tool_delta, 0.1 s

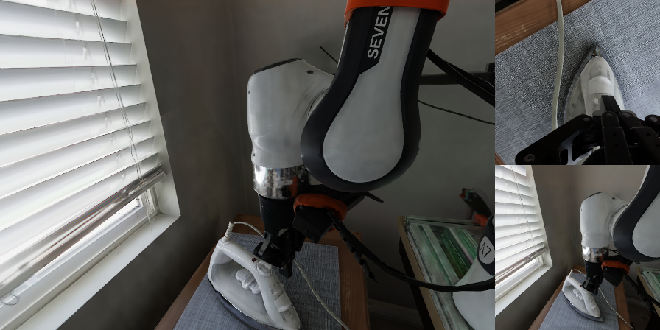R 43 342 334, 1 100 -1, -72 0 -70, 1. Camera 494, -3 37 93, 100 8 0

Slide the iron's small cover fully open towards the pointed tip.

R498505500500499500499
